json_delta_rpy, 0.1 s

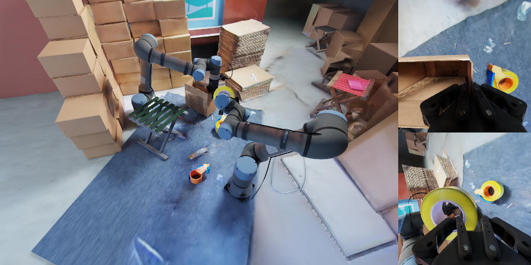R 258 -125 312, 66 39 -64, -56 -32 -77, 36. L 430 86 191, 0 4 -100, -1 -100 -4, 3. Camera -573 -646 1034, 53 46 -71, 66 -75 0

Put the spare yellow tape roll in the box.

{"right": {"grip": 0.00}, "left": {"position": {"x": 0.1, "y": -0.1, "z": -7.7}, "grip": 0.00}}
